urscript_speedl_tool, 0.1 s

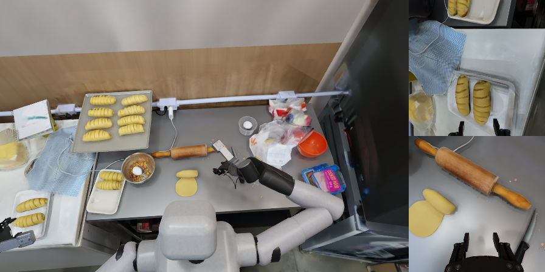R 71 1043 491, -37 82 43, 77 1 64, 44. L -757 993 201, -15 78 60, 20 62 -76, 55. Camera 1144, 0 84 54, 100 0 0

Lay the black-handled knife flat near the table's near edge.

speedl(in_tool([-0.131, 0.205, -0.023, -0.30, -0.19, 0.42]), a=5) # right
rq_move(94) # right
speedl(in_tool([0.000, 0.000, 0.000, 0.00, 0.00, 0.00]), a=5) # left
rq_move(56) # left
